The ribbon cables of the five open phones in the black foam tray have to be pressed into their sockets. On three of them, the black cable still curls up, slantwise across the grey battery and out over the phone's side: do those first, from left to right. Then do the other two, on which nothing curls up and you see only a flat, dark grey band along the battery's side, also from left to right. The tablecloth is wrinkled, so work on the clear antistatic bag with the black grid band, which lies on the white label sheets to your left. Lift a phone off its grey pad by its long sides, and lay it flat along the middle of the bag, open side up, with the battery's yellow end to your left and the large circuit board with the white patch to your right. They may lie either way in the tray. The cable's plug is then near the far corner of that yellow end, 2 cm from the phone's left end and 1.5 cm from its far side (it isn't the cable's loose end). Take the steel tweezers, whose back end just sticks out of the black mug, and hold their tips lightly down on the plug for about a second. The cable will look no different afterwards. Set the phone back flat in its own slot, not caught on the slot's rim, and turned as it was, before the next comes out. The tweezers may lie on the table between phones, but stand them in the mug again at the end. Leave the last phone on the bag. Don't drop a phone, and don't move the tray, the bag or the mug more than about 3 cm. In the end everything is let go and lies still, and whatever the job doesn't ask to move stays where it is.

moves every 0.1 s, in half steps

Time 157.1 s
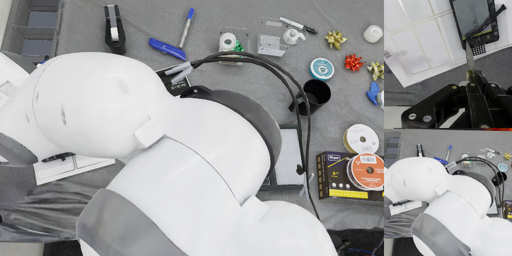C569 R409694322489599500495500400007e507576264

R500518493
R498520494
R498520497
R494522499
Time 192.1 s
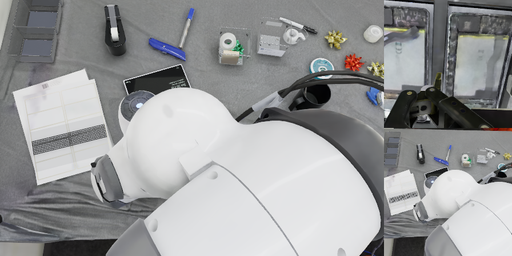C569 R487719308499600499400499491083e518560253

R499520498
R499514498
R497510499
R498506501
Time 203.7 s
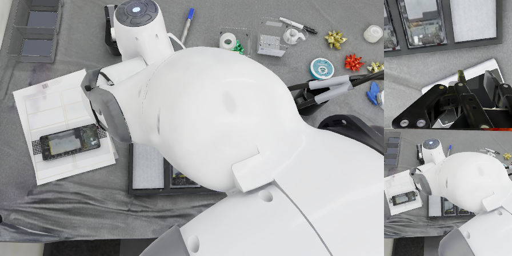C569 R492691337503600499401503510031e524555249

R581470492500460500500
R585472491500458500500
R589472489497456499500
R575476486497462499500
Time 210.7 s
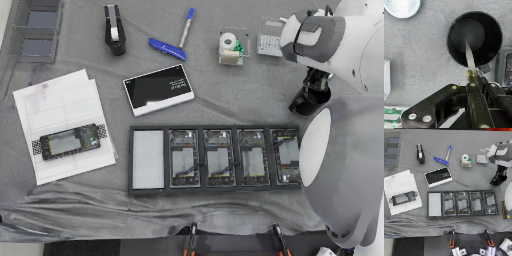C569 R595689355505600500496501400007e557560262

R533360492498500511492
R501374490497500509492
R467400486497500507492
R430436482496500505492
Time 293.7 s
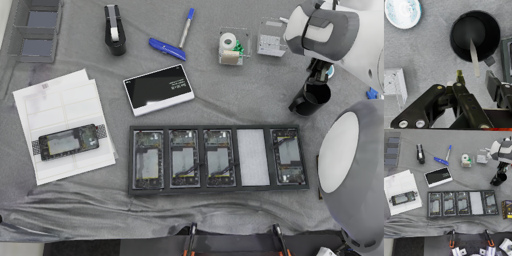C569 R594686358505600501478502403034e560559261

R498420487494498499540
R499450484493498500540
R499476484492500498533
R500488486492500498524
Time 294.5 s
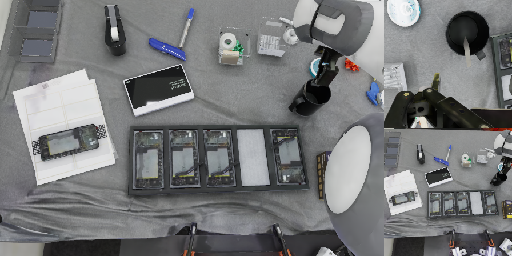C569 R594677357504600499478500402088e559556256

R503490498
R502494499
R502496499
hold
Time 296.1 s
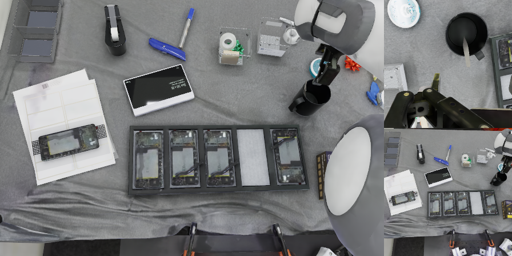C569 R594676356505600498478499402088e559556256

hold
hold
hold
hold
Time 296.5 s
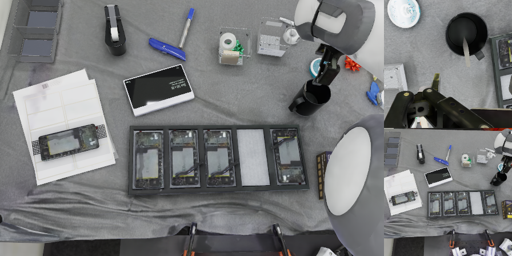C569 R594676356505600498478499402088e559556256

done
